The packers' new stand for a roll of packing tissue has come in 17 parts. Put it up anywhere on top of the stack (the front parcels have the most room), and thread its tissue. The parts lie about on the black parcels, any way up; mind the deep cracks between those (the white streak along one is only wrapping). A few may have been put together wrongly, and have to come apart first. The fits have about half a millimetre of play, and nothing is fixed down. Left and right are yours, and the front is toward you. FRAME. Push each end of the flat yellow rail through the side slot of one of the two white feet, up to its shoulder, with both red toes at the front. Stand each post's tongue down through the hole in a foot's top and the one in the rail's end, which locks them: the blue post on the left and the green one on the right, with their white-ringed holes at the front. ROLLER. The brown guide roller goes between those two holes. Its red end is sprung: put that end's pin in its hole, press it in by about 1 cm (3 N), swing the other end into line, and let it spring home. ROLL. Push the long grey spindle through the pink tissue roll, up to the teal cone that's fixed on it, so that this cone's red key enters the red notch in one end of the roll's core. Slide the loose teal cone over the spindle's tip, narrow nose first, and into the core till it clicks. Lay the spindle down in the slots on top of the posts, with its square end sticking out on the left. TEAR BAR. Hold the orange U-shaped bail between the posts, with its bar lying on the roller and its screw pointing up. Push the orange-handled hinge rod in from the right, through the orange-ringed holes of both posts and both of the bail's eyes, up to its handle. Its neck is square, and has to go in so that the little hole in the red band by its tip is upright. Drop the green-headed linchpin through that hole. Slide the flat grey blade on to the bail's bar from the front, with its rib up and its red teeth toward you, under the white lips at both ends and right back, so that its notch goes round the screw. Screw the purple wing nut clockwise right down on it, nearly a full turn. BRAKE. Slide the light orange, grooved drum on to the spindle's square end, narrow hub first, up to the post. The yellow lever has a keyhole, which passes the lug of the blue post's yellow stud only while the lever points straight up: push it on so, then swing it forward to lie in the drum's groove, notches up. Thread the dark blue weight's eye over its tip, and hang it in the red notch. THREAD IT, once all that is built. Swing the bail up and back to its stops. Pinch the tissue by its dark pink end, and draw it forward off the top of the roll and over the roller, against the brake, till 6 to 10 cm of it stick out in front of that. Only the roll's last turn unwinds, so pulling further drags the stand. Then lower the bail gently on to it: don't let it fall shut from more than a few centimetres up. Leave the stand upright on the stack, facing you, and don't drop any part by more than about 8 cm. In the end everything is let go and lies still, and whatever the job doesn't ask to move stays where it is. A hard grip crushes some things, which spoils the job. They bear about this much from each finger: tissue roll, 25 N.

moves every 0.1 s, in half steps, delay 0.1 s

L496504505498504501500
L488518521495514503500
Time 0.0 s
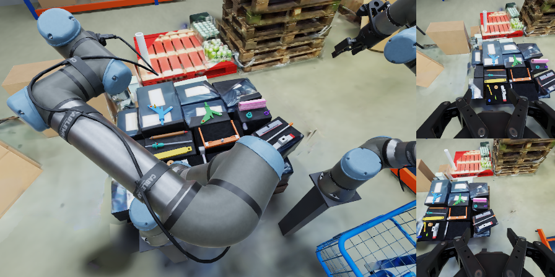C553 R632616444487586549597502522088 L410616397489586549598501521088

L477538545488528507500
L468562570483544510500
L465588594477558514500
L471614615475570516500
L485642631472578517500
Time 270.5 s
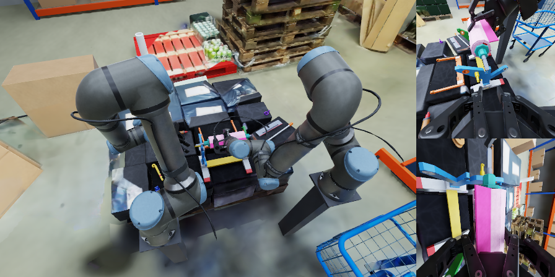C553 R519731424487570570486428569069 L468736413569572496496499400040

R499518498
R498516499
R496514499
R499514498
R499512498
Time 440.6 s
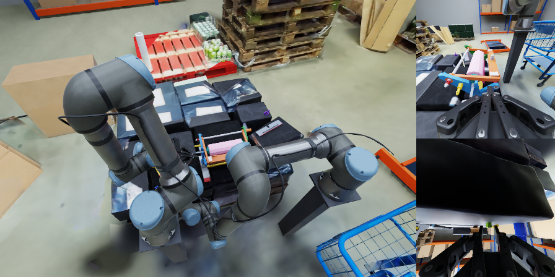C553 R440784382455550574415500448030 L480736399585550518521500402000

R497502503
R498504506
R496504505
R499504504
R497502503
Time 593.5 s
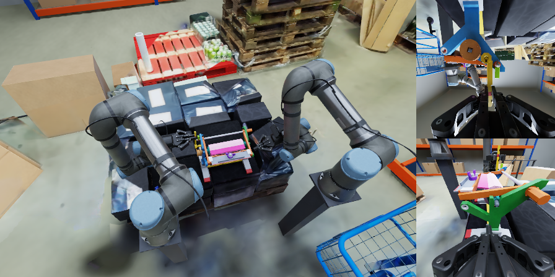C553 R565758426415550482480500598000 L478721423598500521479500598012

L506500500
L504500501
L504500501
L504500501
L506500502
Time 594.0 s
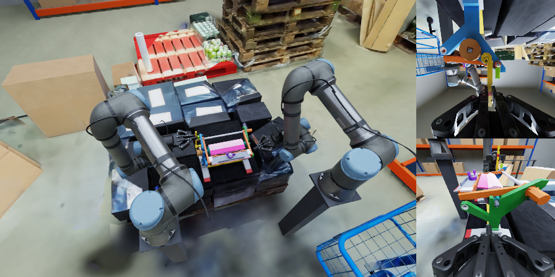C553 R565758426415550482480500598000 L479721423598500522478500598012

L504500501
L504500501
L504500501
L506500502
L506500500
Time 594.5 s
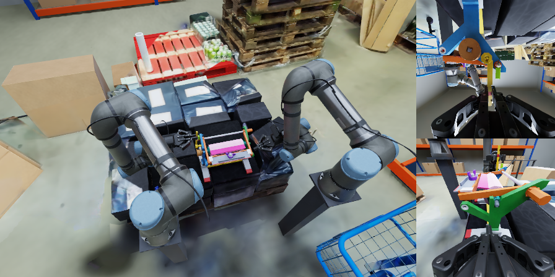C553 R565758426415550482480500598000 L480721423598500522478499598012

hold
hold
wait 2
L498500499500500492490
L496500501501500482490
L498500501501500484490
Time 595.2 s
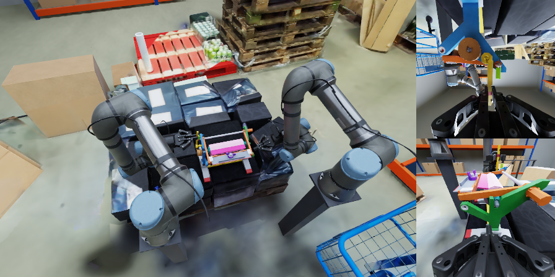C553 R565758426415550482480500598000 L480721423598497521478500598012

L502502501500500494490
L504502499
L506502500
hold
hold
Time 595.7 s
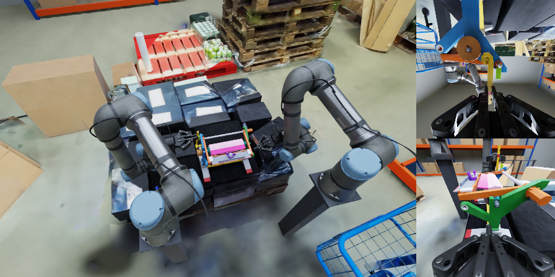C553 R565758426415550482480500598000 L480721424597493521479501598012

hold
hold
L501500496508500500490
L503500490516500502490
L502500486520500504490
L502500486518500503490
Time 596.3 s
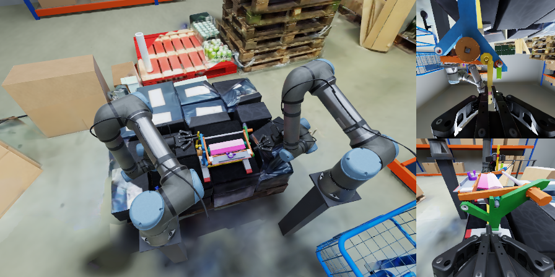C553 R565758426415550482480500598000 L481721423597492521479494598012

L501500490512500503490
L501502490512500503490
L501502490512500503490
L503502488514500502490
L503502488512500501490
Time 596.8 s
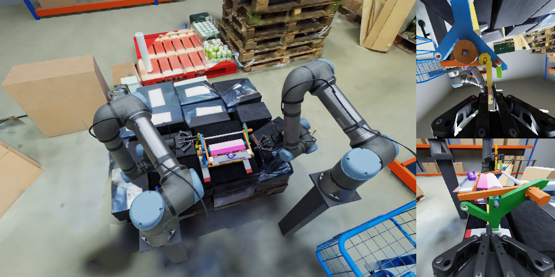C553 R565758426415550482480500598000 L481721421598492520479484596012

L503504488510500501490
L501504488510502503490
L503504488510502503490
L503504488510502503490
L503506490510500501490
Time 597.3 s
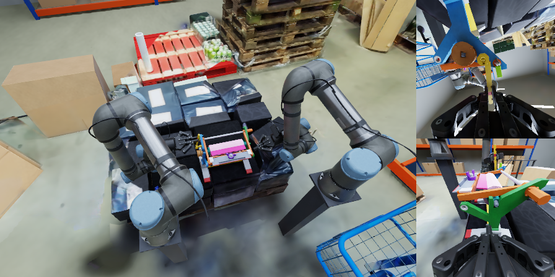C553 R565758426415550482480500598000 L481721419598492520479476595012

L503506488508500502490
L503508488508500502490
L500500500500500500490
L500500500
L499498510
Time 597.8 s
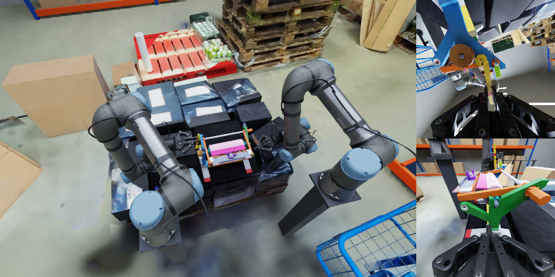C553 R565758426415550482480500598000 L481720419598492520479472594013

L498502508
L498500508
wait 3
L499500504496500499490
L498500508492500498490
L498500508490500497490
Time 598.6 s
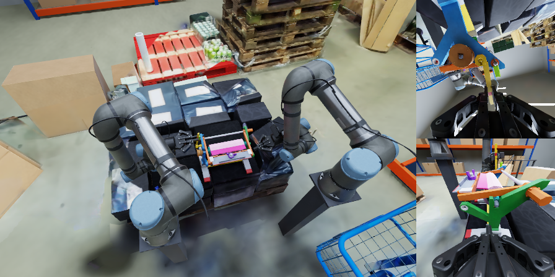C553 R565758426415550482480500598000 L481720421598492520479474594013

L498502506490500497490
L499502504488500499490
L499502504490500499490
L501502504492500498490
L501500504492500498490
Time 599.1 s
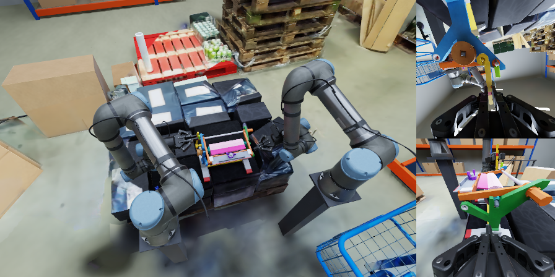C553 R565758426415550482480500598000 L480720422598492521478482596013

L501502504490500497490
L499502502490500499490
L499502504490500497490
L499502504490500497490
L499502504490500497490
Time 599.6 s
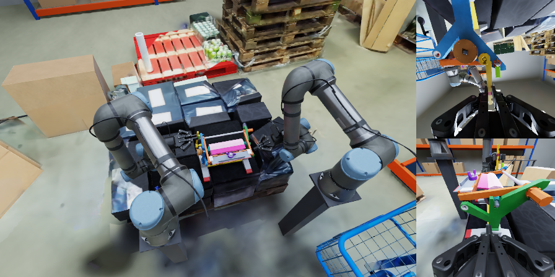C553 R565758426415550482480500598000 L480720423597492521478489597012

L499502504490500499490
L501502502490500497490
L501502504490500497490
L501502504490500497490
L499504504490500499490
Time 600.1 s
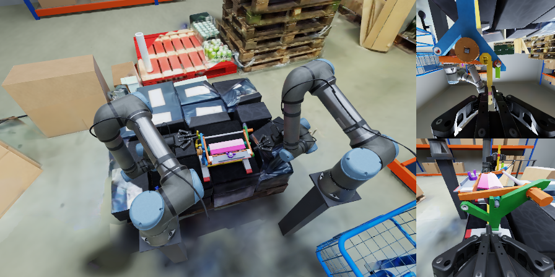C553 R565758426415550482480500598000 L480721424597492522477496597012

hold
hold
hold
hold
R492500498 L501500498500500500514
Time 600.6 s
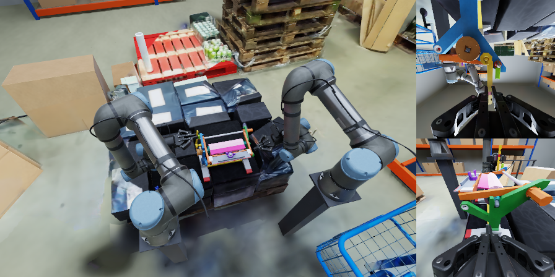C553 R565758426415550482480500598000 L480721425597492522477499597012

R484500498 L501500498500500500507
R480500496 L501508498499500504507
R482502497 L498516499498502508500
R487502496 L498518501497502510500
R487502496 L498516501500500508500
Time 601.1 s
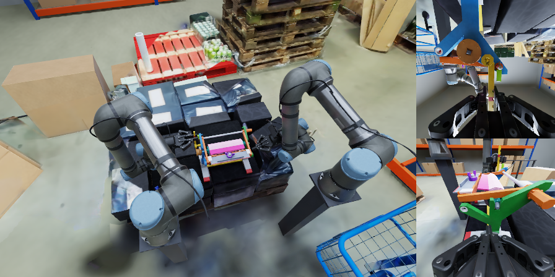C553 R562758425415550482480500598000 L480723424597495522478499598019

R488502497 L498512499500500508500
R487502496 L498514501500500508500
R488502497 L498512501498500508500
R492500498 L499510502498500506500
L499508502498500506500
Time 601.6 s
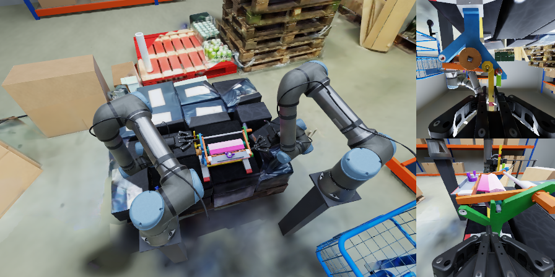C553 R559758424415550482480500598000 L480726424598502521479499598019

R498500499 L498508501
L498508499498500506500
R498500499 L500506500
R498502499 L499506502499500504500
L499504502501500502500
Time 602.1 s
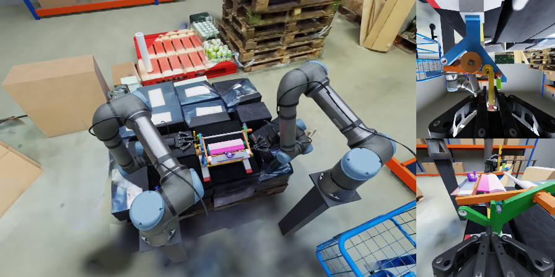C553 R559758424415550482480500598000 L480728424598506521479499598019

R498502499 L500506500501500504500
L500504500
R498500499 L499504502499502504500
L499504502
L500504500499502504500
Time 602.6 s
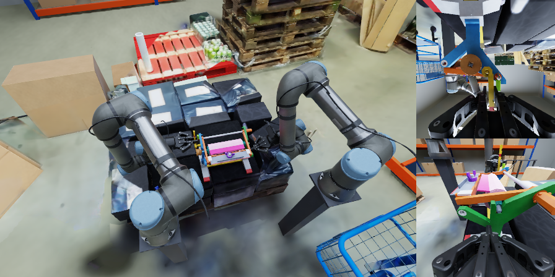C553 R559758424415550482480500598000 L479729424597508521479499598019

L500504500
R498500499 L500506500499500504500
L500506500
L500506500499500504500
hold
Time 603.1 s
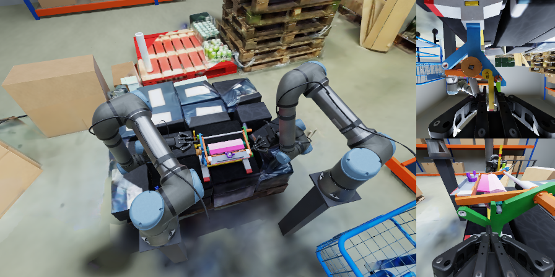C553 R558758424415550482480500598000 L479731424597510521479499598019

hold
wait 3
R498500499 L498500499
L496500499501500498500
L494500498499500496500
R498500501 L494502500
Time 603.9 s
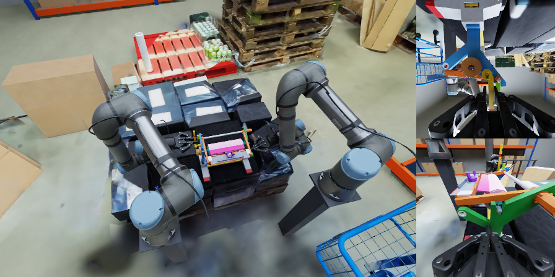C553 R558758424415550482480500598000 L479731424597511520480499598019

L494504498499500496500
R498500499 L494504500499500496500
R498500499 L494502498500500494500
R496500499 L494502500
L494502498499500496500
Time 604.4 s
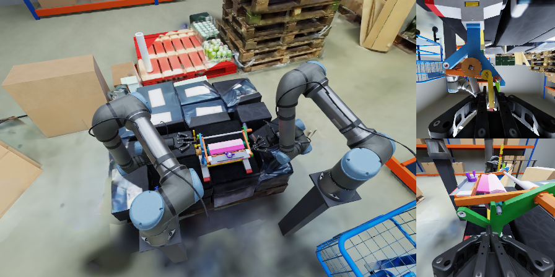C553 R558758424415550482480500598000 L478731424598507520480500598019

L494502500
L496502499
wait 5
L498502499
hold
hold
hold
hold
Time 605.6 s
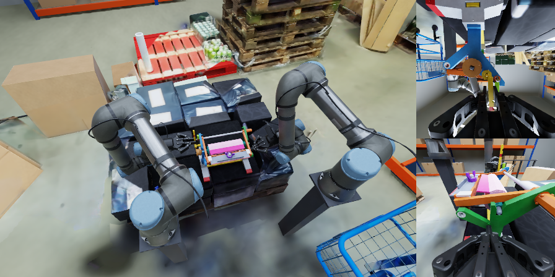C553 R558758424415550482480500598000 L477731424598506520480501598019

L499498502
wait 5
L499500502501500498481
L500500500499500498481
L500500500498500499482
L502500499498500499488
L501500498500500500488
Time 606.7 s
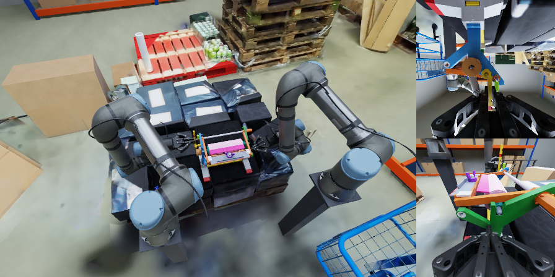C553 R558758424415550482480500598000 L476731425598505520480502598012

L500500500500500500488
hold
hold
hold
hold
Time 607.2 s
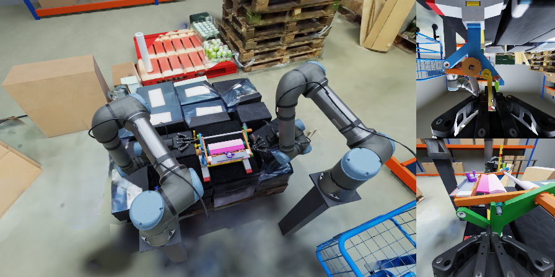C553 R558758424415550482480500598000 L477731424598505520480502598012

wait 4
L500500500503500497490
L500500500504500495490
L499500498504500493490
L499500498504500495490
L499500498504500495490
L499500498504500495490
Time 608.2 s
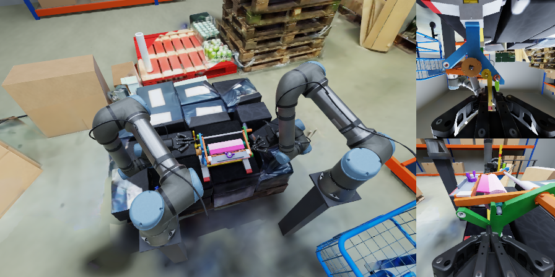C553 R558758424415550482480500598000 L476731424598501520480500598012

L501500498
L504500499
L504500501
L506500500
L506502500
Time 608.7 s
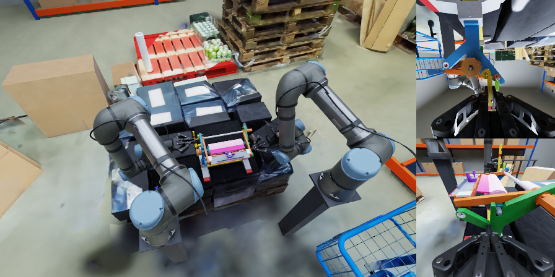C553 R558758424415550482480500598000 L477731424598499520480499598012

L506502500
L506502500
L506500500
L506500500
L506500500
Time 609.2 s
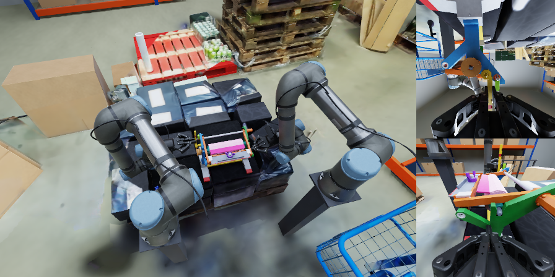C553 R558758424415550482480500598000 L478731424598499520480499598012

L506500500
L506500500
L504500499
hold
hold
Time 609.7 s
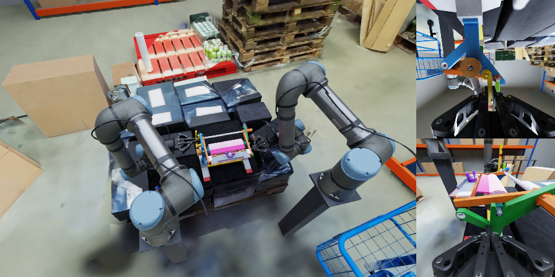C553 R558758424415550482480500598000 L478731425598499520479499598012

hold
L504500501
L506500502
L506500500499502498490
L506502500
L506502502
L506502502
L504500499
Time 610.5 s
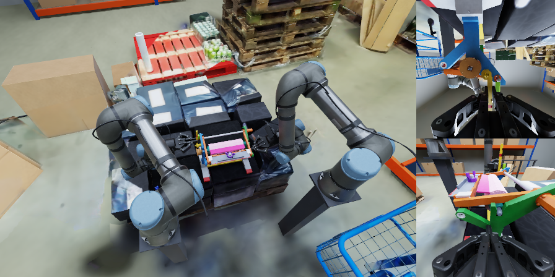C553 R558758424415550482480500598000 L480731425598498520480500598012

hold
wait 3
L503500497506502502490
L504500495510502503490
L504500495510502503490
L503500497510500501490
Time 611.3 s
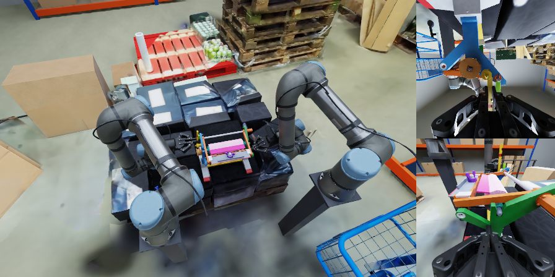C553 R558758424415550482480500598000 L480731425598498519481496598012

L502500494512500501490
L502500494510500501490
L502500494510502503490
L502500494512502503490
L501500496510500503490
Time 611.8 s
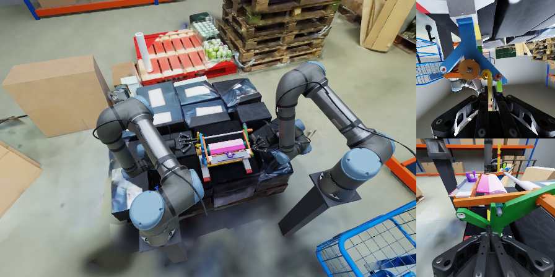C553 R558758424415550482480500598000 L480731424598498519481488598012

L503500497510500501490
L502500494510500501490
L501502496508500502490
hold
hold
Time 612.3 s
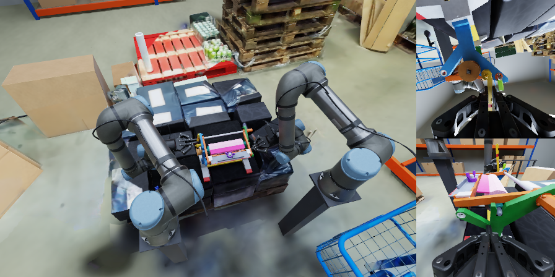C553 R558758424415550482480500598000 L480731423598498519481481596012

hold
hold
R508500502 L501500496506500500490
R514500502 L501500496508500500490
R520500504 L501500496510500501490
R518498503 L501502496508500502490
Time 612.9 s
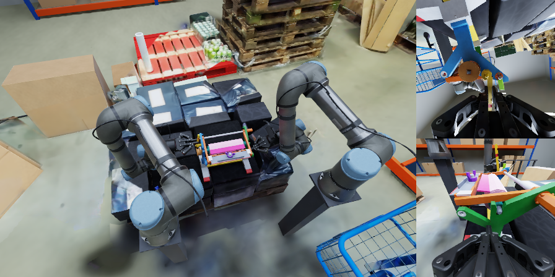C553 R559758424415550482480500598000 L480731423598498519481478596012

R517496505 L499502496508500502490
R513496504 L499502496506500502490
R513498504 L501500496506502502490
R512498503 L501500496506502502490
R512498503 L501500496506500502490
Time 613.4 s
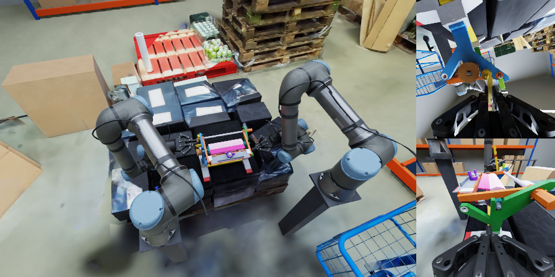C553 R562758425415550482479500598000 L480731422598498518482473595012

R510498503
R510498503 L501500498504500501490
R507498504 L501500498504500501490
R507498504 L501500498506500502490
R506498502
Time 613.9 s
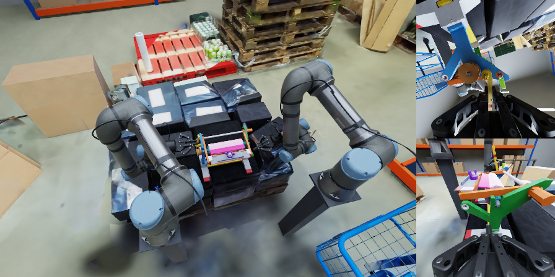C553 R564758425415550482480500598000 L480731422598498518482470594012

R506496502 L501500498
R504496501 L499502496508502500490
R503498503 L500502494512502501490
L499502496514500502490
L502502494513500504490
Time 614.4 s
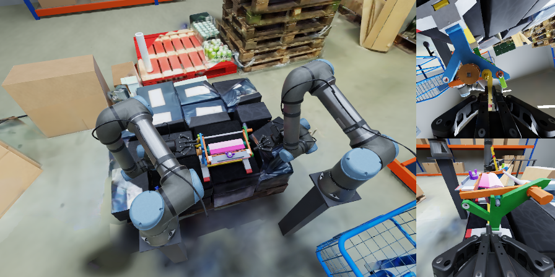C553 R565758425415550482480500598000 L480731421598498518483464592012

L502502494515500504490
L500502494514500502490
L500502494514500502490
L500502494514500502490
L500502494513500504490
